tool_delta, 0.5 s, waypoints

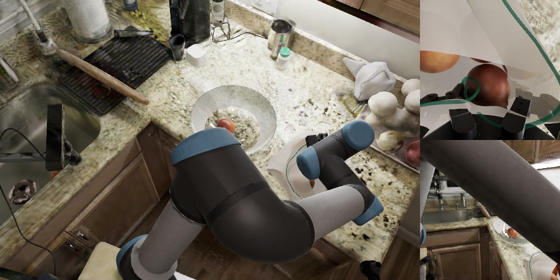R 360 961 496, -4 97 25, -10 -25 96, 60. Camera 1010, 0 86 51, 100 0 0

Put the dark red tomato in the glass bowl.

R497504433500499500499
